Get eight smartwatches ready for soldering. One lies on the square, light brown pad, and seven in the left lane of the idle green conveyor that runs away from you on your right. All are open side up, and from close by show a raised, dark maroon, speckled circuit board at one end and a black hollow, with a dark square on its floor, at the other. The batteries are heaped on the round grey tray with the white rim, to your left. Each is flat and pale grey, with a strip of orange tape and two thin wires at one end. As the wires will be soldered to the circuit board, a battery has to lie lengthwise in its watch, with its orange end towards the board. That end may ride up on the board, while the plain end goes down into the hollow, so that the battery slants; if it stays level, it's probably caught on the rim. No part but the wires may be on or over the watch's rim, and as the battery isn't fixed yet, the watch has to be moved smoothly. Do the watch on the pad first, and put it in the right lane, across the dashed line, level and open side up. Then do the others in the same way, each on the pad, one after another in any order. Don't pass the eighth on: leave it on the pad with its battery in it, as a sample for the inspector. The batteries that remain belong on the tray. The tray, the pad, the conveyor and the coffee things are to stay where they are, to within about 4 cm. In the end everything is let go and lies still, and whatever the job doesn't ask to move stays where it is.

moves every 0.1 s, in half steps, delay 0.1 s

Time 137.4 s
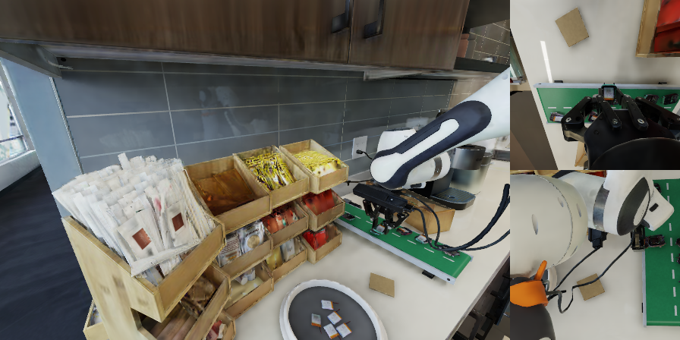C519 R601611404503600505445498583036e615489297

R563516675488476507490
R556516650490482506490
R549518627489484504490
R532526584491488504490
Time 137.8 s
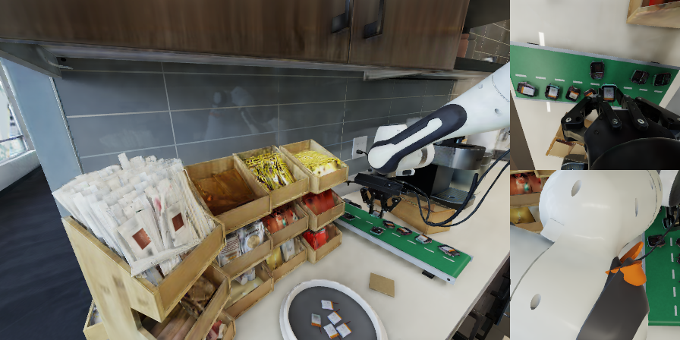C519 R610611427501600504437498578036e625495316

R516530552490492502490
R506542526492494501490
R504548511492494501490
R504546505493496499490
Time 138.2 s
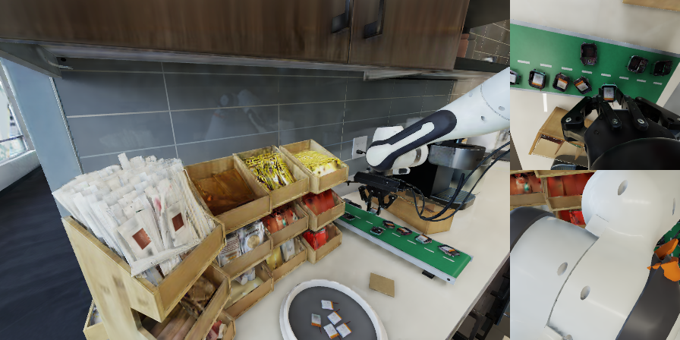C519 R613614435500600503435498576036e629500325

R505540507496496500490
R506532509
R506526510
R506522510
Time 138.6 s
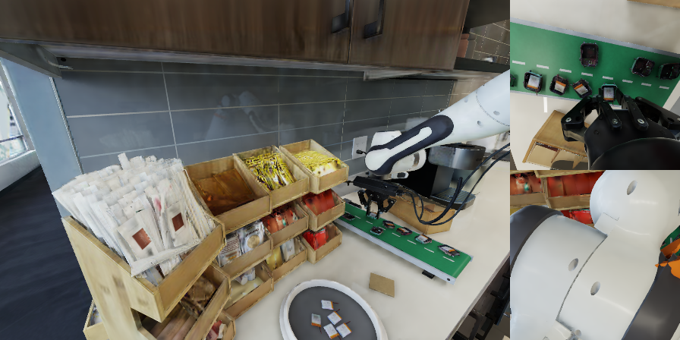C519 R613618435500600501434499575036e630502327

R506520509
R506518509
R506518509
R506516509
R507516508
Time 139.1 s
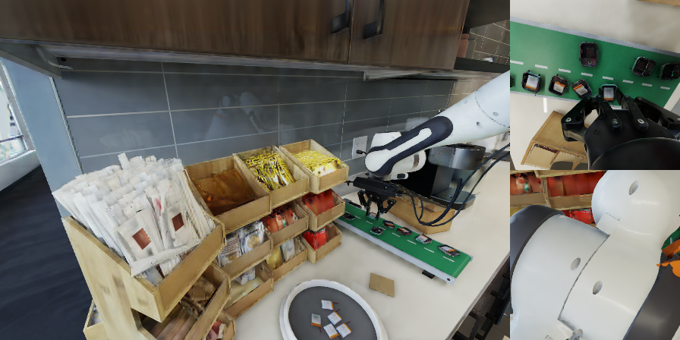C519 R613619435500600501434499575036e630502327

R506514509
R503510507
R500506506
hold
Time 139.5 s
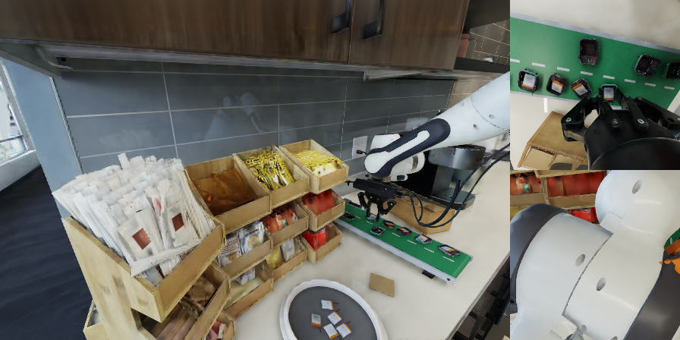C519 R614621436500600500434500575036e630503328

hold
R501496497
R501496497
R500498496
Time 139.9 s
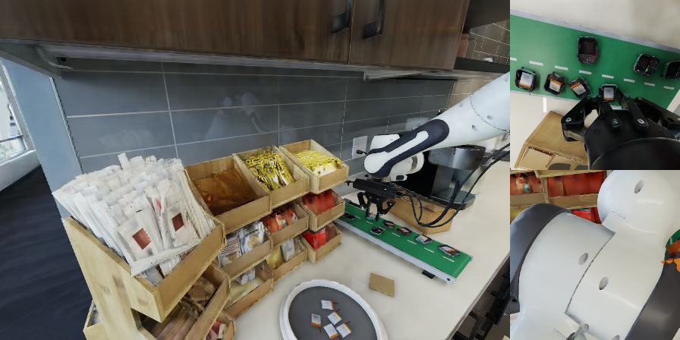C519 R613621436500600500434500575036e630504329

R500498496
R500498496
R500498496
R500498496
R500498496
R500498496497500499514
R500498496497500499510
R500488496497500499510
R500478496497500499505
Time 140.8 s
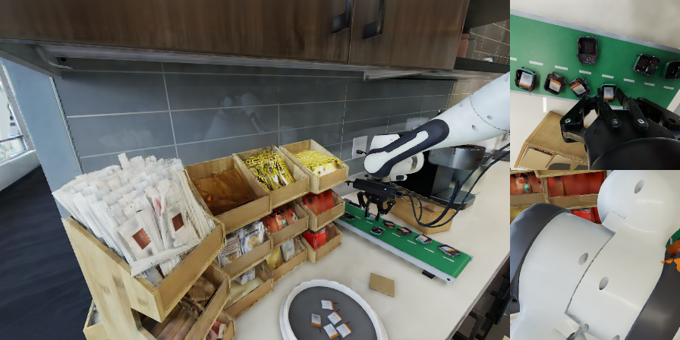C519 R613621436500600500434500575043e630504329

R500458496
R500440496
R492448480
R483462464
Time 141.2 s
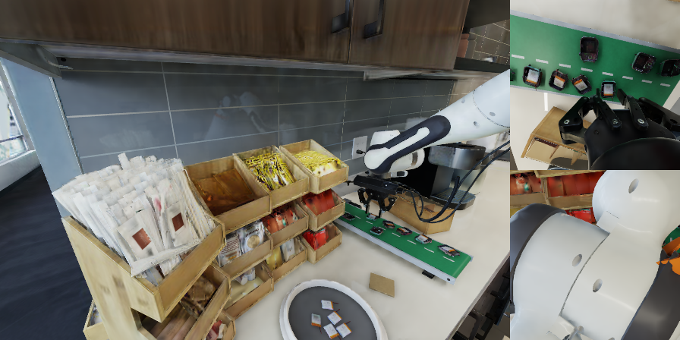C519 R614617437501600500433501575046e629502327

R466482425500502504500
R454494391498504505500
R452498375
R455496371
